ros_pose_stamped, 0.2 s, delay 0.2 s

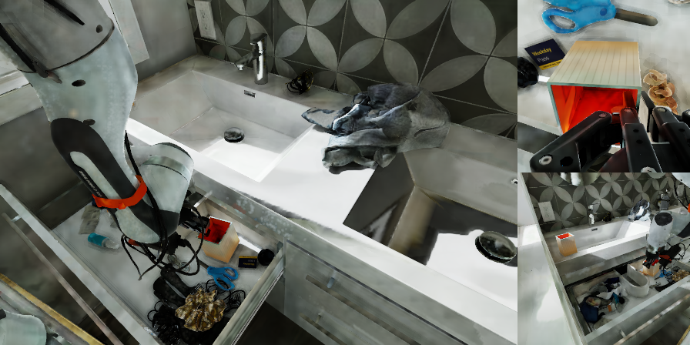R 402 -144 -186, 28 -26 -92, -1 96 -28, 7. Camera 111 -489 444, 62 35 -71, 44 -89 -5
pose: {position: {x: 0.4022, y: -0.1442, z: -0.1858}, orientation: {x: -0.024, y: 0.981, z: -0.137, w: 0.138}}
gripper: {position: 0.0069}

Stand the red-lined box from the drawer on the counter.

pose: {position: {x: 0.3798, y: -0.1400, z: -0.0975}, orientation: {x: -0.016, y: 0.982, z: -0.131, w: 0.137}}
gripper: {position: 0.0073}
